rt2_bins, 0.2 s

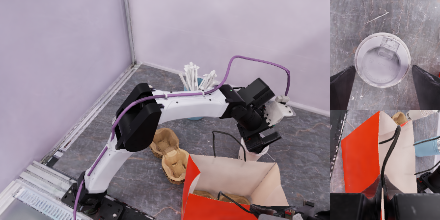R 70 -105 309, 18 85 -50, 80 17 57, 3. L 377 -110 138, 32 -61 -73, -88 -47 1, 85. Camera -119 -2 733, 61 27 -74, 41 -91 0

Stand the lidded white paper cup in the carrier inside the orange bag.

0 128 128 128 128 128 128 255 130 124 127 128 128 128 0
